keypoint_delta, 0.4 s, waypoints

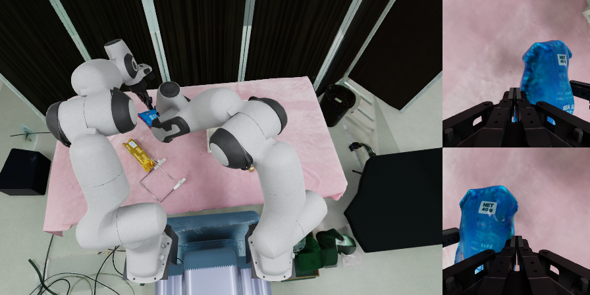R -252 1021 678, -25 94 23, 67 34 -66, 1. L -331 1017 756, 25 94 -23, 68 -34 -65, 1. Camera 1145, 1 88 47, 100 -1 0

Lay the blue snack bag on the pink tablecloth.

R483555506502501500496498506 L483557501496501500502498495
